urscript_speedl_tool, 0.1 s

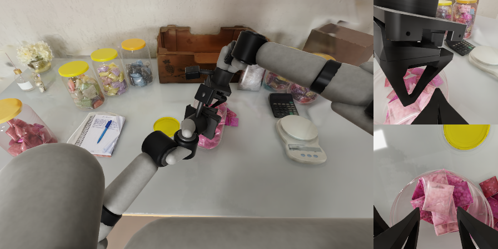R 71 398 478, -32 95 -6, 1 7 100, 43. L 89 386 426, 62 23 75, 77 0 -63, 0. Base. Camera 586, 0 72 69, 100 0 0

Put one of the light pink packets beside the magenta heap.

speedl(in_tool([-0.003, 0.006, -0.003, 0.00, 0.00, 0.00]), a=5) # right
rq_move(132) # right
speedl(in_tool([0.000, 0.000, 0.000, 0.00, 0.00, 0.00]), a=5) # left
rq_move(255) # left
set_base([0.000, 0.000, 0.00])
